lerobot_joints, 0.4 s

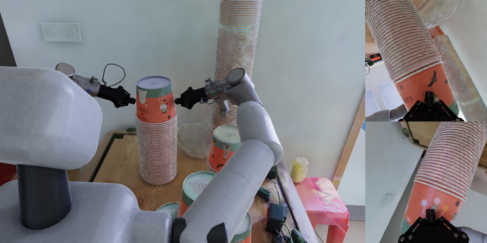R joints 97 32 -91 -33 -125 13 -73, 644 -157 362, 31 85 -43, -90 12 -41, 0. L joints -100 21 98 -41 117 4 58, 644 12 357, 31 -84 -44, 91 12 41, 0. Camera -281 -222 810, 86 4 -50, 5 -100 1
{"right_j1.pos": 96.9, "right_j2.pos": 31.7, "right_j3.pos": -91.0, "right_j4.pos": -33.4, "right_j5.pos": -124.8, "right_j6.pos": 12.9, "right_j7.pos": -73.1, "right_grip.pos": 0, "left_j1.pos": -99.7, "left_j2.pos": 21.2, "left_j3.pos": 98.1, "left_j4.pos": -41.2, "left_j5.pos": 117.0, "left_j6.pos": 4.0, "left_j7.pos": 57.6, "left_grip.pos": 0}

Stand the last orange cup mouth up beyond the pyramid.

{"right_j1.pos": 96.9, "right_j2.pos": 30.7, "right_j3.pos": -91.1, "right_j4.pos": -33.4, "right_j5.pos": -125.1, "right_j6.pos": 12.3, "right_j7.pos": -72.2, "right_grip.pos": 0, "left_j1.pos": -99.5, "left_j2.pos": 19.5, "left_j3.pos": 97.9, "left_j4.pos": -39.9, "left_j5.pos": 116.7, "left_j6.pos": 3.5, "left_j7.pos": 57.2, "left_grip.pos": 0}
